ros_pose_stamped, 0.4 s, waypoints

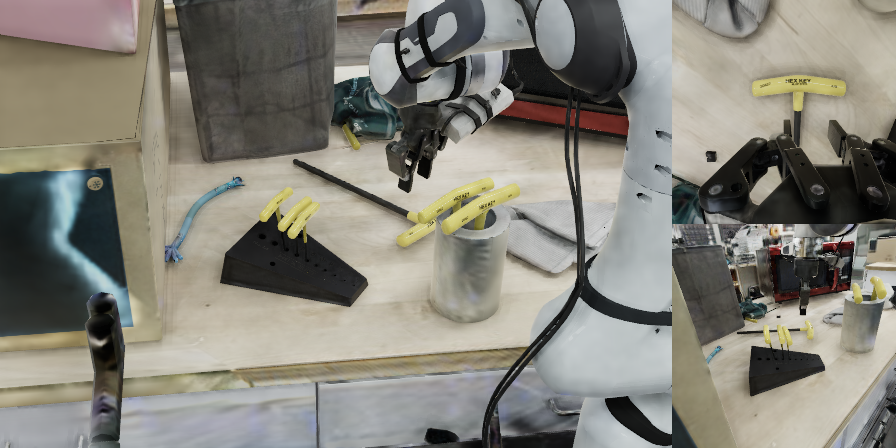R 547 137 91, 7 5 -100, -66 75 -1, 43. Camera -706 421 996, 78 -10 -61, -13 -99 0
pose: {position: {x: 0.5474, y: 0.1371, z: 0.0914}, orientation: {x: -0.354, y: 0.934, z: 0.012, w: 0.040}}
gripper: {position: 0.0435}

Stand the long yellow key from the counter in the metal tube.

pose: {position: {x: 0.5547, y: 0.1361, z: 0.0152}, orientation: {x: -0.360, y: 0.932, z: 0.018, w: 0.039}}
gripper: {position: 0.0441}
